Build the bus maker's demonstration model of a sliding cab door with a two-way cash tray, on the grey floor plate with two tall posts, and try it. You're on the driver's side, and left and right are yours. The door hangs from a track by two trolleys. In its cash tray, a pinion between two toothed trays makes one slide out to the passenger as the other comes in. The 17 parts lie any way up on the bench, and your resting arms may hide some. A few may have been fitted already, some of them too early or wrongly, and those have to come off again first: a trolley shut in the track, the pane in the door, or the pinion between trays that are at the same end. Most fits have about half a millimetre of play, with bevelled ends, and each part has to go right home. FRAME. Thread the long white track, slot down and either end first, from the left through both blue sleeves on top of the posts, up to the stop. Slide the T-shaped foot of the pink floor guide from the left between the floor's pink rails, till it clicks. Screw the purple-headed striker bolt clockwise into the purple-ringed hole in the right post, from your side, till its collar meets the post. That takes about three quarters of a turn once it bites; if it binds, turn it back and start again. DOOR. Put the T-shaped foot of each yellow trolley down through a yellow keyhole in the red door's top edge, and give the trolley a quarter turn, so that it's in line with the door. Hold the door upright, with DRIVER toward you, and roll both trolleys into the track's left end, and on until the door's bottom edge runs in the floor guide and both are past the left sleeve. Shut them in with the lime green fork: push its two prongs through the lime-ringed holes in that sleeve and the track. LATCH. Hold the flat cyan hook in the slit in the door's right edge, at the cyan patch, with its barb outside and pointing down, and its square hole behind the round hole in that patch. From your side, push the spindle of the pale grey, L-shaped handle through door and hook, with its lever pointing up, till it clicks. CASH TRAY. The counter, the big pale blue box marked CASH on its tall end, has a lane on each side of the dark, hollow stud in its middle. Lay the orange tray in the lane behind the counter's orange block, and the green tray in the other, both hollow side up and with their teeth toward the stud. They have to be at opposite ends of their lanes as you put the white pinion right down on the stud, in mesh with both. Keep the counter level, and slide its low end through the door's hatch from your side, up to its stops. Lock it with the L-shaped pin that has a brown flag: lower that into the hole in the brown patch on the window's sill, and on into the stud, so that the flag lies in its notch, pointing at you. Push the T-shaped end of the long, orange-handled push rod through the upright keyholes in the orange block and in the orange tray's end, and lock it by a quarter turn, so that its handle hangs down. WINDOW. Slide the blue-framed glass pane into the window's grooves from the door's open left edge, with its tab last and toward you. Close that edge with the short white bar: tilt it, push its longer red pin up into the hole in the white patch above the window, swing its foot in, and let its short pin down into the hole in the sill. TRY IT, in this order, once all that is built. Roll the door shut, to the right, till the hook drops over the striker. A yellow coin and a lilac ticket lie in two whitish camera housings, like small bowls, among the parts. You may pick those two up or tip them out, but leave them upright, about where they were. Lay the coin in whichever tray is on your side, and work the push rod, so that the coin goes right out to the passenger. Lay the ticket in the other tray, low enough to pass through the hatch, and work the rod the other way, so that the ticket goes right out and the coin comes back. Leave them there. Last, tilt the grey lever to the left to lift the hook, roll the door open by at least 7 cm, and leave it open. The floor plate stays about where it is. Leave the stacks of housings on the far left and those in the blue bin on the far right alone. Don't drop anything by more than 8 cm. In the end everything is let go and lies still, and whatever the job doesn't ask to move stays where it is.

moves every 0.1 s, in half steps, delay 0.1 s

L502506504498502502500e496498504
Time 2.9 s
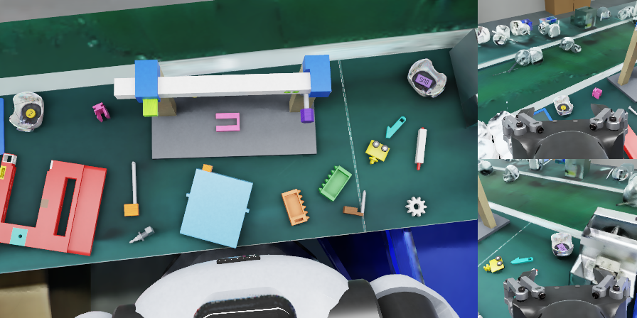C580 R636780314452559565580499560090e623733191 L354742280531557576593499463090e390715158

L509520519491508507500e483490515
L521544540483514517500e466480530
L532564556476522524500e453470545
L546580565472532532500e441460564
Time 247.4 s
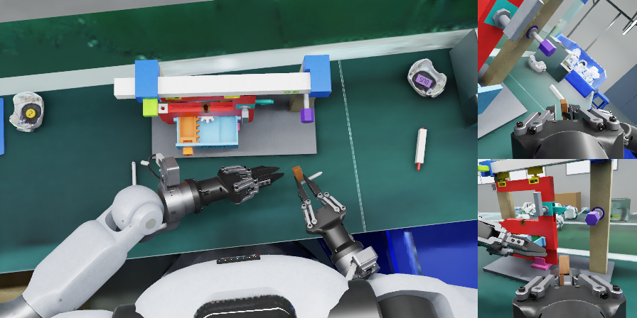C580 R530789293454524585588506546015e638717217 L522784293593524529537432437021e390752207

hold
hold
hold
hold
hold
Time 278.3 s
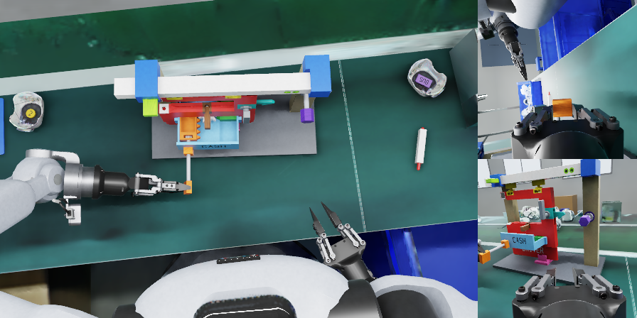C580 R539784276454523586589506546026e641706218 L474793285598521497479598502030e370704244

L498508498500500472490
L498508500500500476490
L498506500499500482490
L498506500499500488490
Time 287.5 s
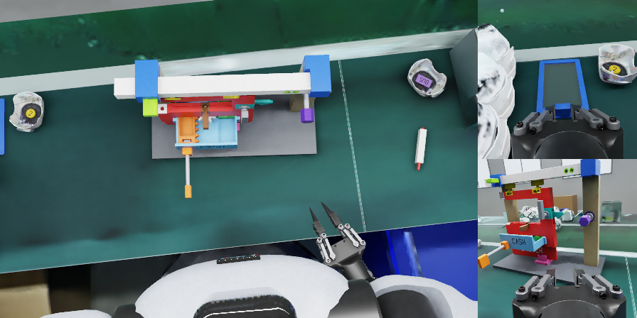C580 R539784276454523586589506546026e641706218 L353815310494570571600500508024e365688204

L500500498
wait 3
R487500519502498500473 L500484500
R475500538504496500473 L500468500
R461496567508496501483 L506444506504502504490
R452496581510496501500 L513426515508506507490
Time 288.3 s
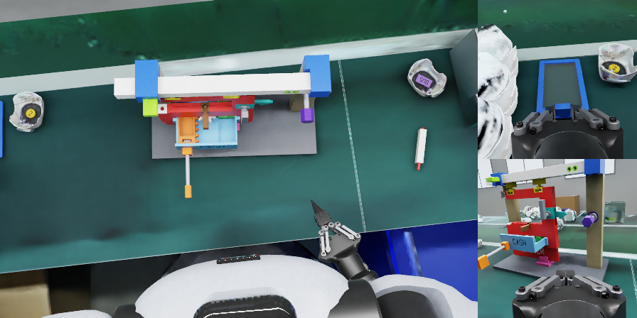C580 R534785282452522585588505548000e640710217 L352811308493570571600501508024e366685201

R450492589510496501500 L527430516513512511490
R452496587510496501500 L535436518517516515490
R454496587510494501500e471572478 L547452515519520519490
R454498587510494501500e467576480 L549460511523522522490
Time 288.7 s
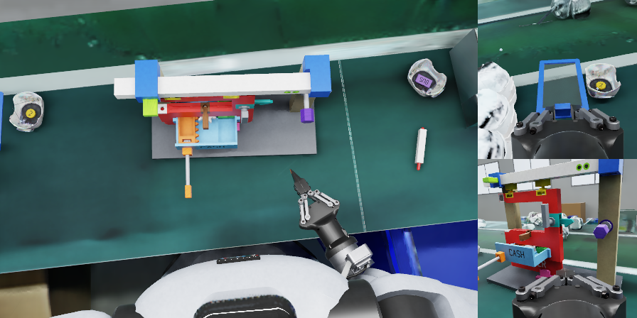C580 R525784297449518584586503551000e636721214 L357799311494563577599510500024e367681196

R458498589510496501500 L554466508521524521490
R456500589510496499500 L552468508521524521490
R454500587510496499500 L549464511523522522490
R454500587510496501500 L549468509521522521490
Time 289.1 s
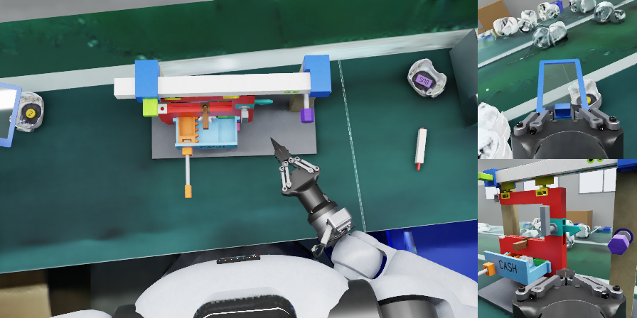C580 R513784316445512583583500555000e628738214 L368791313499548588594531485024e367680196

R463502570508496501500 L553468510521522521490
R472504556e463548513 L551468510521522521490
R484504529e478528502 L551472510521524521490
R499500512 L549472509523524522490
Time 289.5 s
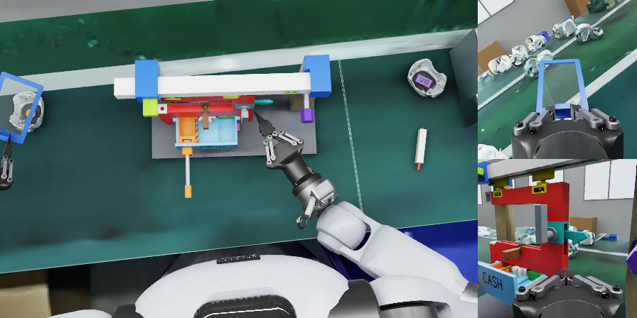C580 R507784326443509582582498557000e622748217 L377785314506537593585547476024e367681197

R504502502 L545474509523522522490
R502502502 L543474509520522523490
L545474511520522523490
L545476511521522521490
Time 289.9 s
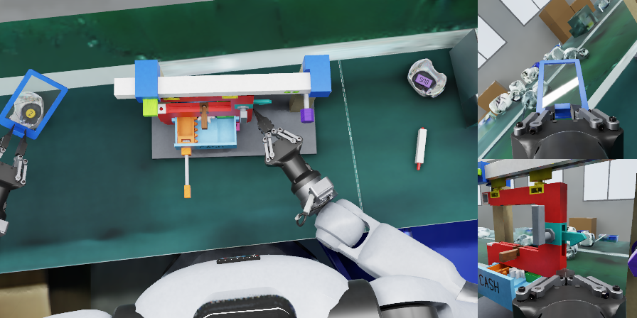C580 R507784327443508582582498557000e621749217 L389779316519523596569566471024e366684200

L545478511521522521490
L541480511522522524490
L541480511522522524490
L543482511520522523490
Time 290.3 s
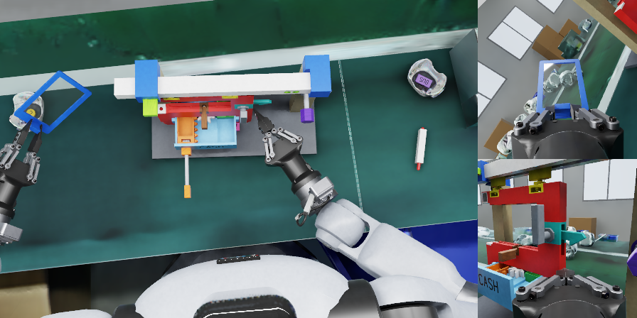C580 R507784327444509582582498557000e621749217 L399775317532512594552581471024e365687203

L543480513522522524490
L543478515524522524490
L541480517522522524490
L543480517522522524490
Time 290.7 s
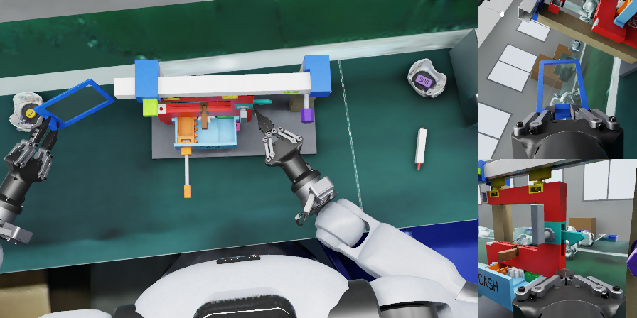C580 R507784327444509582582498557000e621749217 L408773318545507589535591476024e365691206

L543478517525522522490
L543478515525522522490
L541478515524520524490
L543478517524522524490
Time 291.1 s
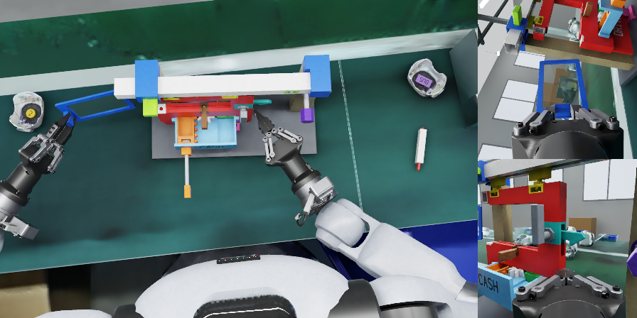C580 R507784327444509582582498557000e621749217 L419770319560502580513598488024e365694210

L537480515519518519490
L527480516517514515490
L517486511511510509490
L509488511508506505490
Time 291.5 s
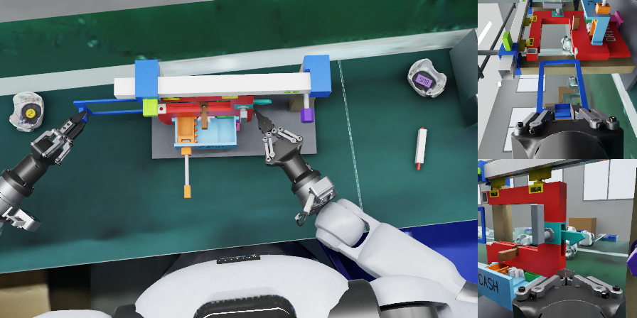C580 R507784327444509582582498557000e621749217 L425769321568501573502600497024e364696212

L503490508506502502490
L501490508
L500492506
L498492506
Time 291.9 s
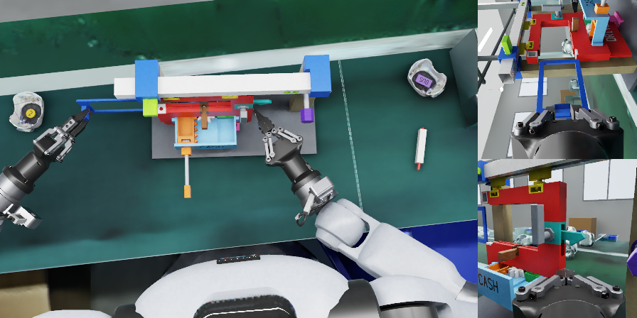C580 R507784327444509582582498557000e621749217 L426768321569500572500600499024e364697213

L500492506
L500494504
L500496502
hold
hold
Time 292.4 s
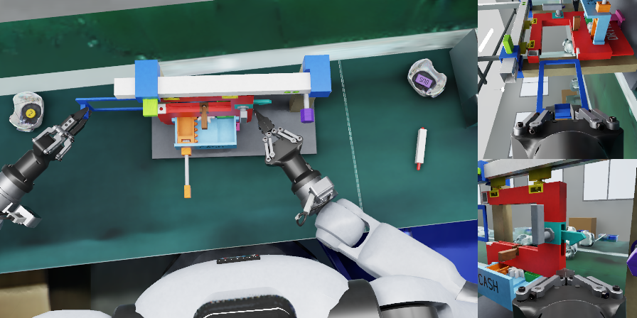C580 R507784327444509582582498557000e621749217 L426767322569500572500600500024e364697213

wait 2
L504500498
L508500499
L512500497
L512500497
L512502497
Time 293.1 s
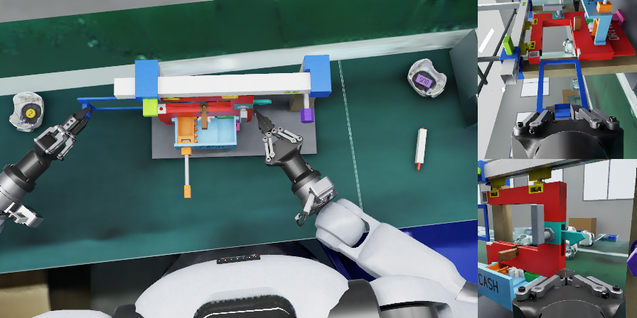C580 R507784327444509582582498557000e621749217 L427767322569500572500600500024e364697213

L510502499
L510502499
L512502499
L512502499
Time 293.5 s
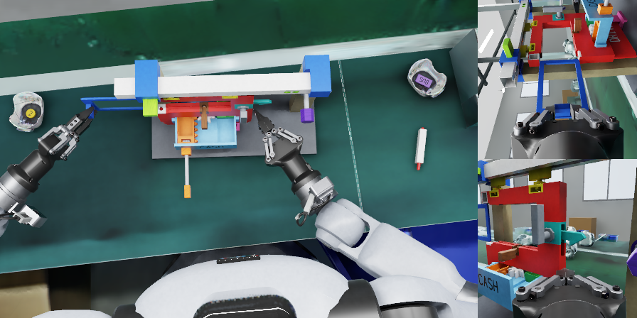C580 R507784327444509582582498557000e621749217 L429767322569500572500600501024e364697213

L512502497
L510504497
L512504499
L512502499
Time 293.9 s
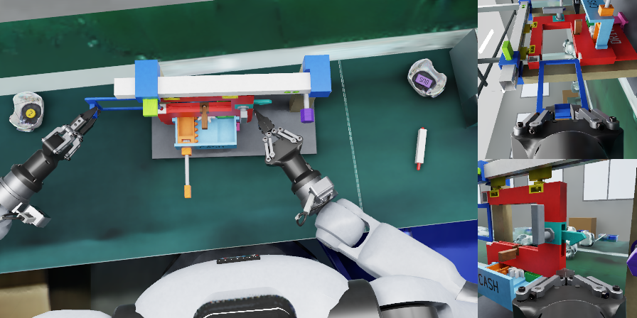C580 R507784327444509582582498557000e621749217 L431767322569500572500600501024e365697213

L512502497
L506502496
L504502498
L502504498
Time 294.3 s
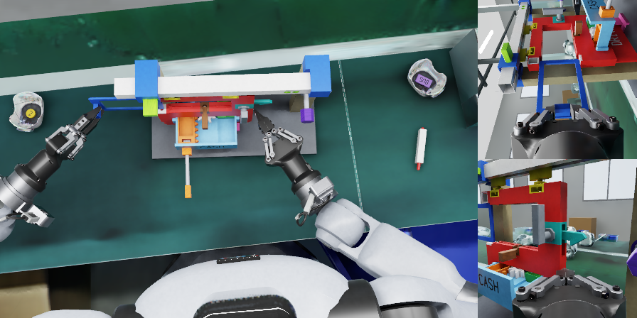C580 R507784327444509582582498557000e621749217 L432767322569500572500600501024e365697213

L502504498
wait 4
L508502499
L516500499
L522500500
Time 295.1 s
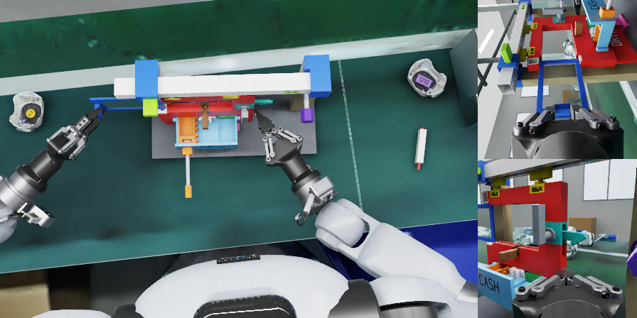C580 R507784327444509582582498557000e621749217 L434767322569500572500600500024e365697214

L522500500
L520502499
L520502499
L520500499
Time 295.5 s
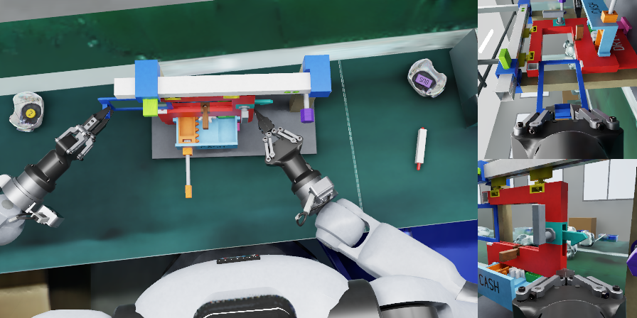C580 R507784327444509582582498557000e621749217 L437767322569500572500600500024e365698214

L520500499
L520502499
L522502500
L522500500
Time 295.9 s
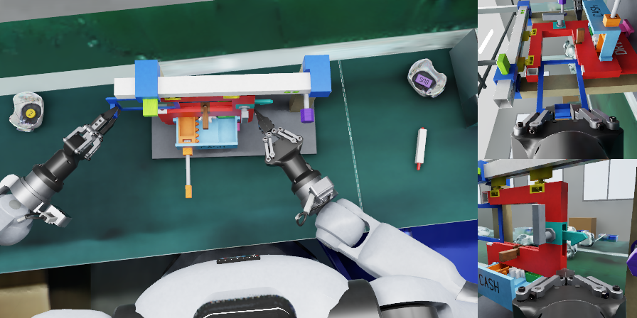C580 R507784327444509582582498557000e621749217 L441767322569500572500600500024e365699215

L522500500
L520500499
L520502499
L520502499
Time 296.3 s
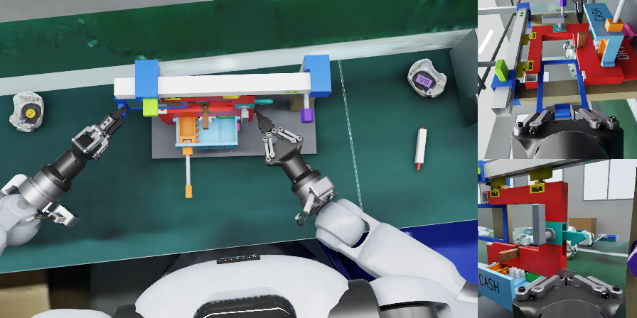C580 R507784327444509582582498557000e621749217 L445767322569500573500600500024e365700216

L522500500
L522500500
L522500500
L522500500
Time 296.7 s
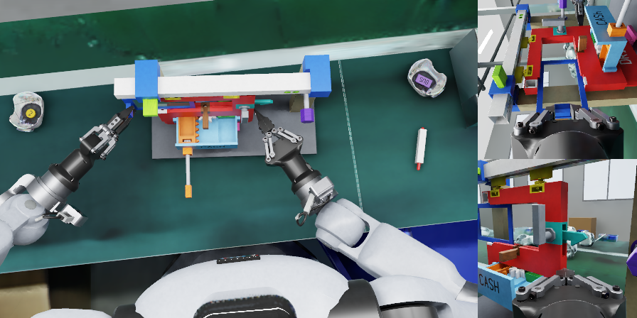C580 R507784327444509582582498557000e621749217 L449767322569500573500600500024e365701217

L522500500
L520500499
L522500500
L522500500
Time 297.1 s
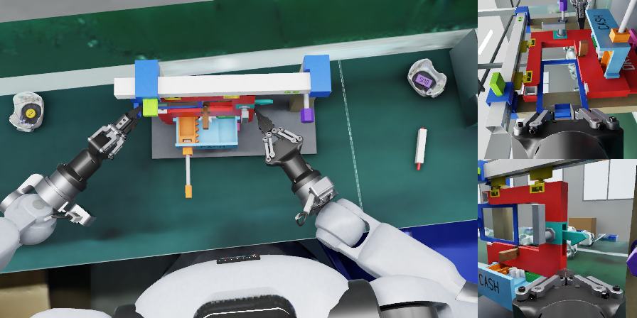C580 R507784327444509582582498557000e621749217 L453767322569500573500600500024e365702218

L522500500
L520500499
L522500500
L522500500
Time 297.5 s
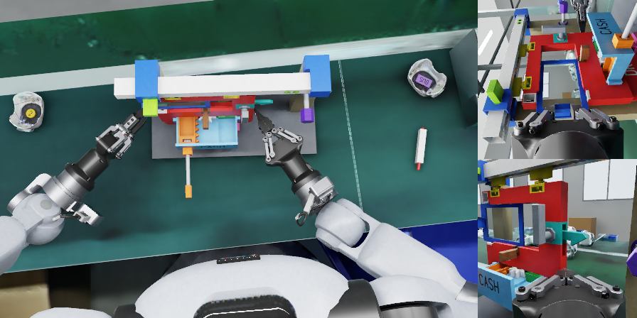C580 R507784327444509582582498557000e621749217 L457767323569500573500600500024e365703220

L522500500
L520500499
L522500500
L522500500
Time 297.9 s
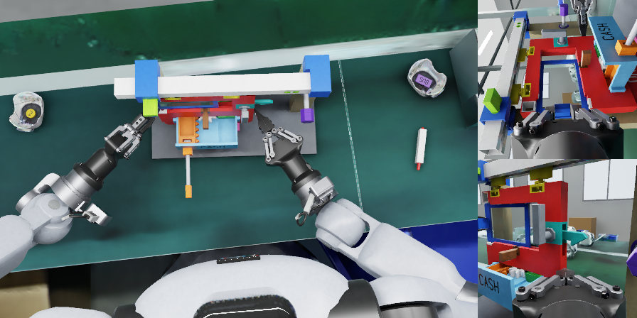C580 R507784327444509582582498557000e621749217 L461767323569500573500600500024e366704221

L522500500
L516500499
L512500499
L510500499
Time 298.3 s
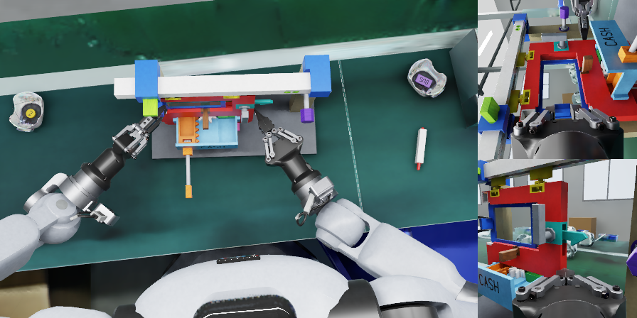C580 R507784327444509582582498557000e621749217 L464767323569500572500600500024e366706222

L512500499
L512500501
L512500501e502510496
L510500499e502510494
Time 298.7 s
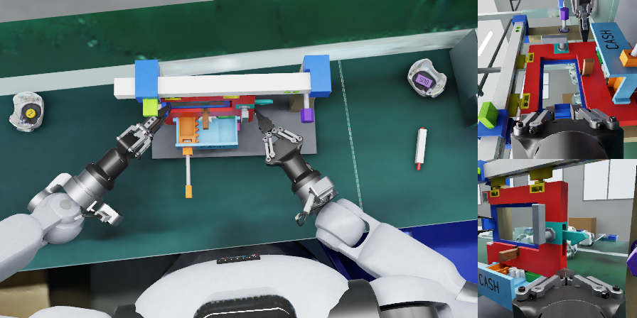C580 R507784327444509582582498557000e621749217 L466767323569500573501600500024e366707223

L510500499
L508500501
L508500501
L506500500
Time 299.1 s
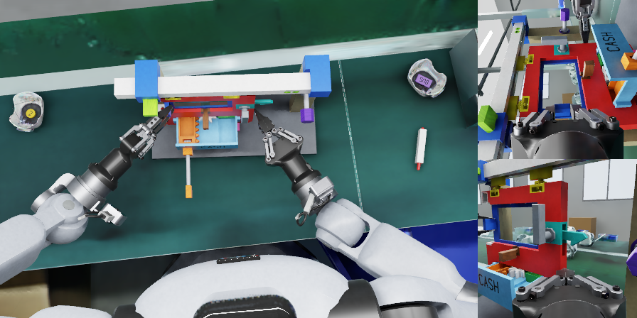C580 R507784327444509582582498557000e621749217 L467767323569500573501600500024e366708223

L504500498
L504500498
L504500498
L504500500
L504500500
L504500498
L504500498
L504500500498500500514
L504500500498500500514
L504500498500502500512
hold
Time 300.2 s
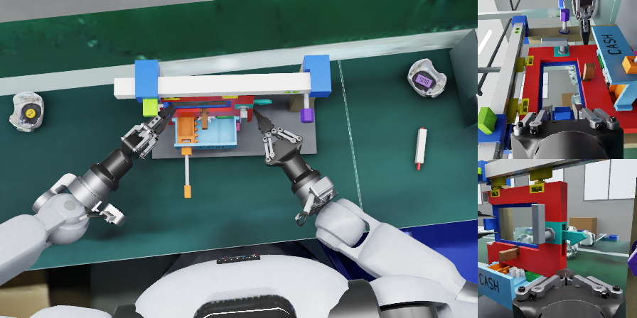C580 R507784327443509582582498557000e621749217 L468767323569500572501600499036e366708223

hold
hold
hold
R509500487 L491500491
R518498473 L481500483
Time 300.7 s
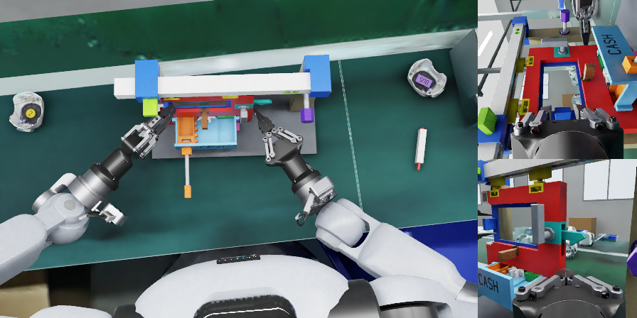C580 R508784327444508582582498557000e622747217 L468767322569500572501600500036e366707222

R529498458 L481502463500502498500
R535496452 L486504447500506496500
R542498449 L501508432500512496500
R546500449496502498500 L513510425502516494500
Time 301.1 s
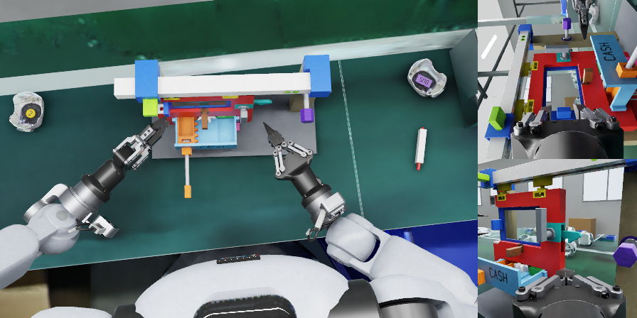C580 R514783317444508582582498557000e628738214 L465767313572497569503600501036e366705219

R559508456488508497525 L528512414505520492489
R571510463484512497525e535426484 L536514408505524490489
R590518474476516494520e538412497 L543514403505528488492
R603526483468522494505 L543516401505528488500
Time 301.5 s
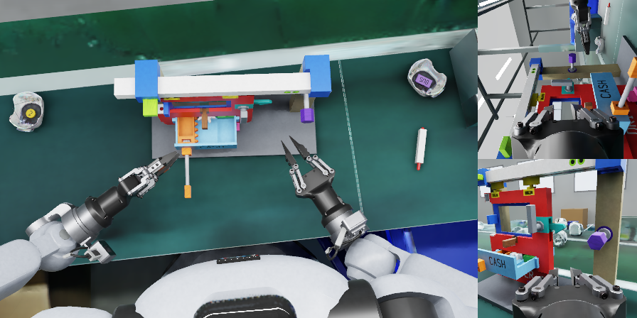C580 R529786310451520585587502549023e635723214 L473768294583488555511599505026e366707219

R607526489466524492500 L533514422503520492500
R603526487465524492500 L524512444502514494500e504520496
R603524487465524492500 L512506471502508498500e503512492
R603524487466522494500 L502502494
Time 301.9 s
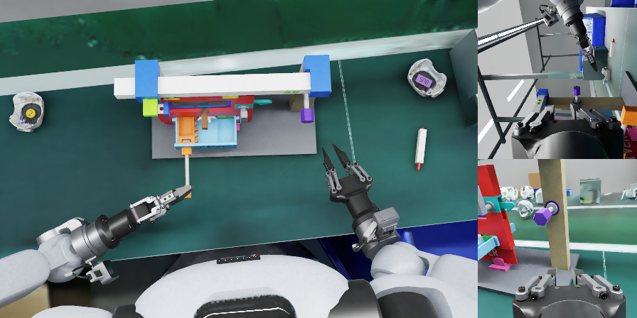C580 R553793308470545584595508529024e640700228 L478770282588483545516599506026e367710219

R603526487466522492500
R603530485465522490500
R601530483465522492500e448384621
R605526487466522492500
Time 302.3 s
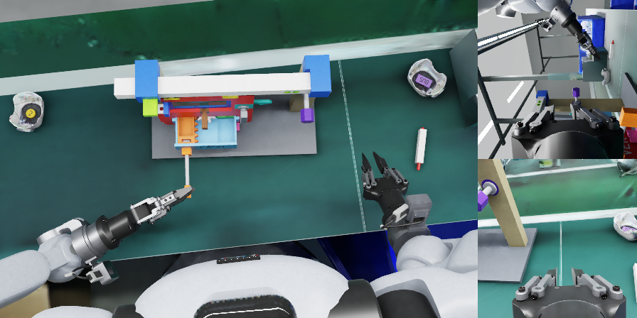C580 R575799305488567574599508509024e636675254 L478770282588484545515599506026e367711219

R609524492466522492500
R613524494466524492500e476422492
R598520499472520492500e494448468
R580512506480516493500
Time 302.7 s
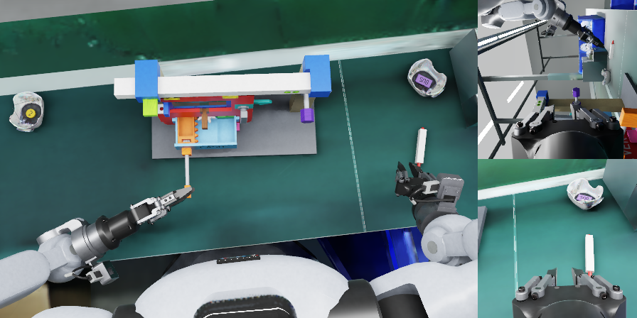C580 R594805301500582557600504493024e630660261 L478770282588484545515599506026e367711219

R554508506488510495500
R536504506494506498500
R518502501
R510500505e505500490
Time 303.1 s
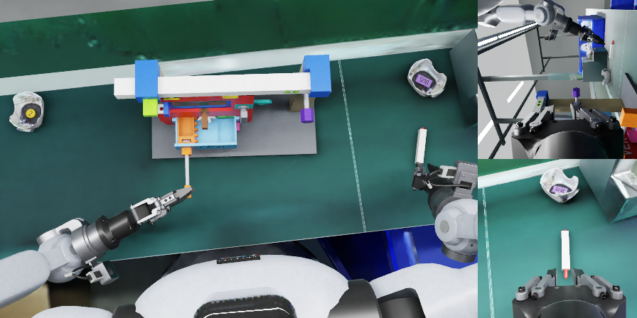C580 R603807301506586550599501486024e629656258 L478770282588484545515599506026e367711219

R504500502e505502490
R504500502
R504500502
hold
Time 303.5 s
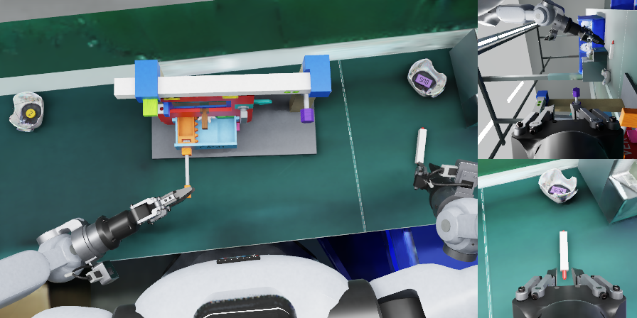C580 R603807302506586550599501486024e629656257 L478770282588484545515599506026e367711219

hold
hold
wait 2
R500514506
R501528510
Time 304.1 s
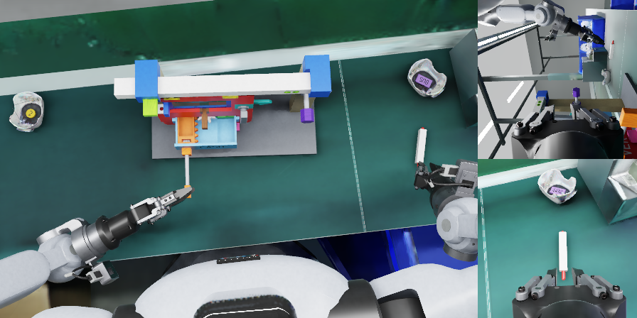C580 R604808302506586550599501486024e630658257 L478770282588484545515599506026e367711219

R501532512498502500500
R503528512
R499516510
R502512506
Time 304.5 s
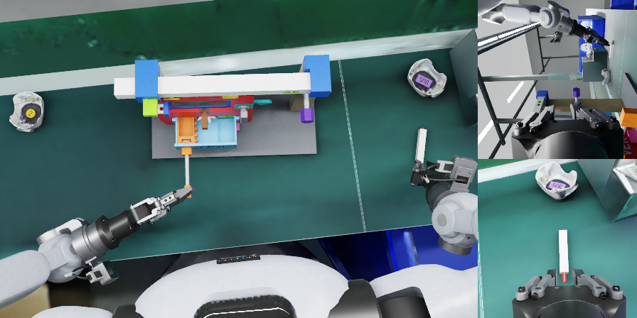C580 R604813304507587549599501485024e633664255 L478770282588484545515599506026e367711219

R500510506
R502510506
R502510506
R502508504
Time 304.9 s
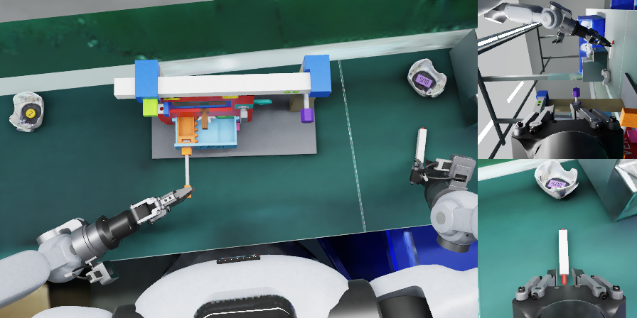C580 R604815305507587549599501485024e634667255 L478770282588484545515599506026e367711219

R500508504
R500510506
R500506504
R502504504
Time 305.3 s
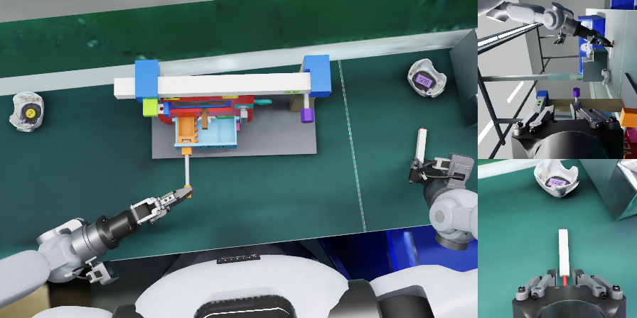C580 R604816306507587549599501485024e636669254 L478770282588484545515599506026e367711219

R500504504
R500504502
hold
R500500500500500498476
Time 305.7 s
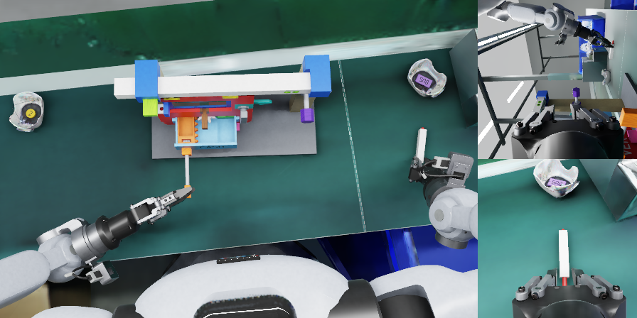C580 R604817306507587549599501485024e636670253 L478770282588484545515599506026e367711219

R500500500500500498476
R496500500500500500485
R496500498500500502486
R498500498500500502486
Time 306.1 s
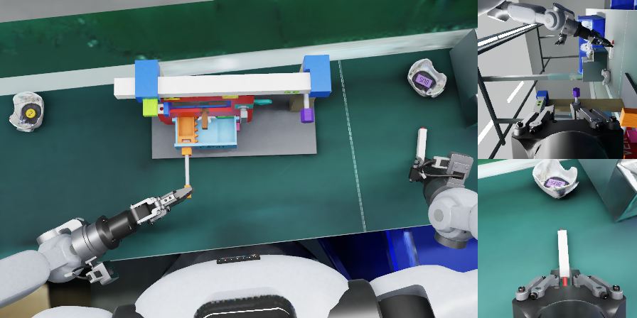C580 R604817307507587549599501485014e636670253 L478770282588484545515599506026e367711219

hold
hold
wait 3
R498486500
R498470500
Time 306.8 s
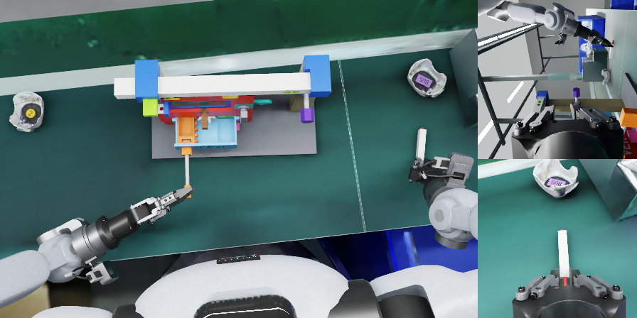C580 R605816306508587549599500484014e635667254 L478770282588484545515599506026e367711219

R474454498499496508490
R457446491499494514490
R429446481496490524490
R410452474496488532490
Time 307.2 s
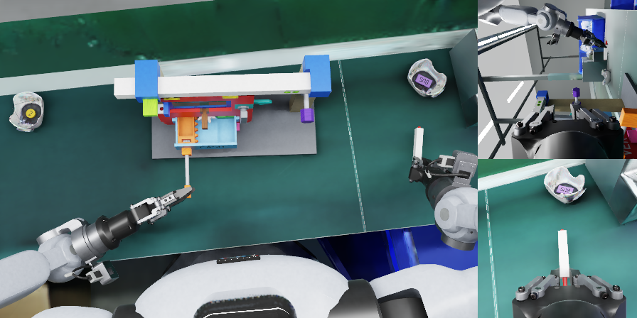C580 R596807304496588547599510488014e630657256 L478770282588484545515599506026e367711219

R400458471496486536490
R396462471494486536490
R396462471494486536490
R394460473495486538490
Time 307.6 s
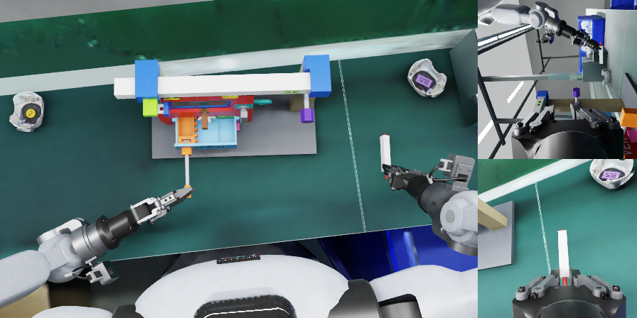C580 R574798298469585542593536497014e627650254 L478770282588484545515599506026e367711219

R396462471493486538490
R394462473493486538490
R392462472495488538490
R392460472495488538490
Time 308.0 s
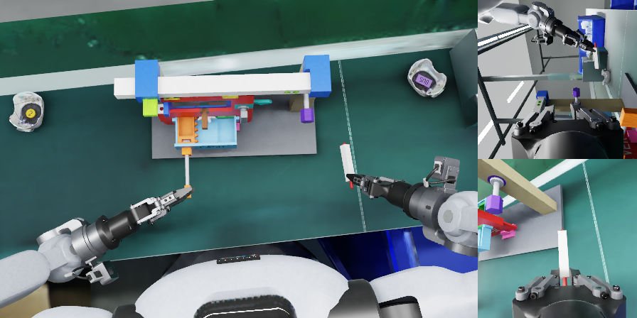C580 R556792292446577535582557502014e628651252 L478770282588484545515599506026e367711219

R392460472493486540490
R392460472495486540490
R395462477495486538490
R394462475495486538490e535592482
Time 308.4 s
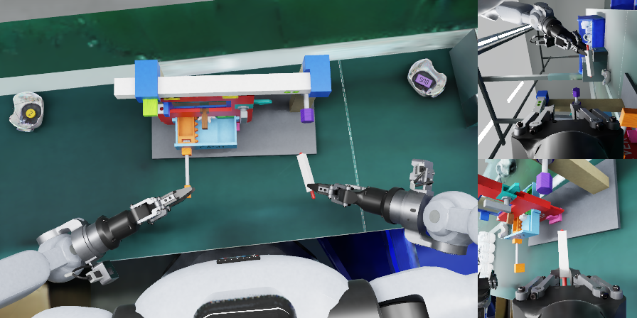C580 R530783284422558523560580506014e635665248 L478770282588484545515599506026e367711219

R395460479497486538490e539616465
R395462475495488538490
R397460479495488538490
R397458481495488540490
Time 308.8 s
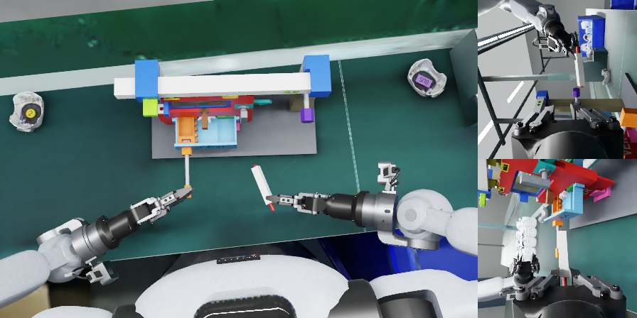C580 R508775276407535511536593507014e640692237 L478770282588484545515599506026e367711219

R416464492498494534490
R432472497498496526490
R456486495497496516490
R472490498499498510490
